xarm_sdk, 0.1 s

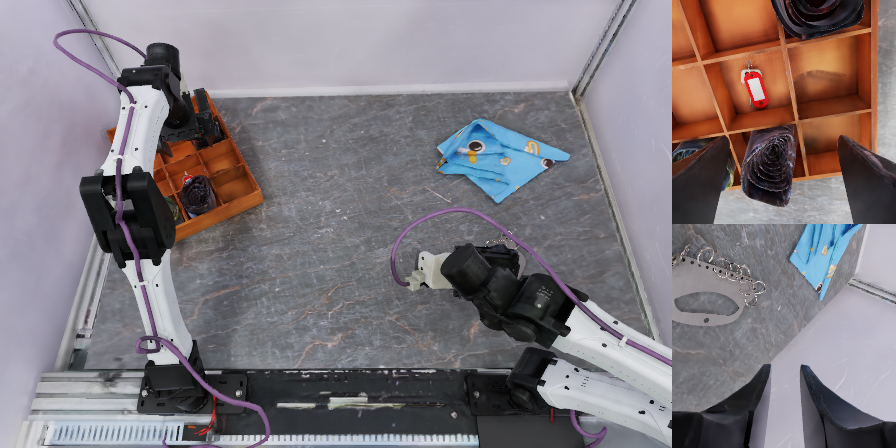R 206 -245 174, 78 -5 -62, 62 -7 78, 22. L 486 351 140, 38 14 -91, 31 -95 -2, 79. Camera -164 2 955, 49 4 -87, 1 -100 -4
right.set_servo_cartesian([206.2, -245.1, 174.1, 128.6, -1.4, 85.0])
right.set_gripper_position(216)
left.set_servo_cartesian([485.9, 351.2, 140.2, -179.0, -24.1, 17.5])
left.set_gripper_position(784)

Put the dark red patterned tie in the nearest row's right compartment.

right.set_gripper_position(214)
left.set_servo_cartesian([532.6, 352.8, 129.8, -178.7, -31.0, 22.3])
left.set_gripper_position(791)
